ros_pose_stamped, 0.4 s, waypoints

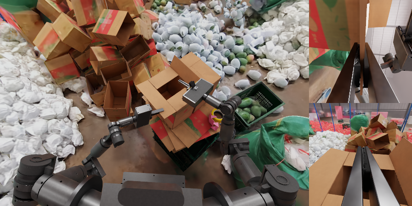R 599 -126 1174, 65 74 -18, 75 -66 0, 0. L 468 -25 1056, 46 -87 -17, 12 -13 98, 3. Camera -32 -8 2031, 49 2 -87, 6 -100 1
right_pose: {position: {x: 0.5986, y: -0.1258, z: 1.1740}, orientation: {x: -0.698, y: -0.318, z: -0.584, w: 0.265}}
right_gripper: {position: 0.0000}
left_pose: {position: {x: 0.4676, y: -0.0254, z: 1.0558}, orientation: {x: 0.738, y: 0.198, z: 0.140, w: 0.630}}
left_gripper: {position: 0.0028}

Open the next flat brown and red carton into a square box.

right_pose: {position: {x: 0.6410, y: -0.2227, z: 1.1708}, orientation: {x: -0.678, y: -0.301, z: -0.611, w: 0.276}}
left_pose: {position: {x: 0.4677, y: -0.0255, z: 1.0558}, orientation: {x: 0.738, y: 0.197, z: 0.140, w: 0.630}}
left_gripper: {position: 0.0002}
